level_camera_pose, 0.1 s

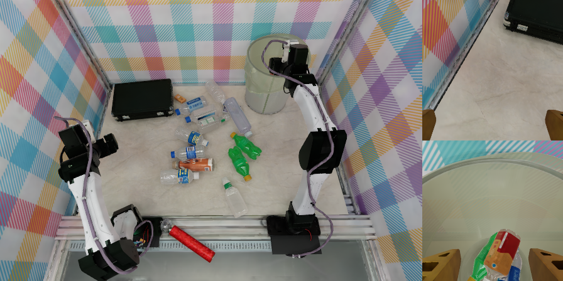R 276 669 752, -1 43 90, 100 0 1, 54. L -418 718 394, -29 70 65, 91 0 42, 87. Camera 970, -1 87 50, 100 2 0
R569667438499543590600500501054 L395680348471570565591500542087

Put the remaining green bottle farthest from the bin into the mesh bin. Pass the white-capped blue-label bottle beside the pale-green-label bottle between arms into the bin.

R568661439496534594600499505055 L395680348471570565591500542088
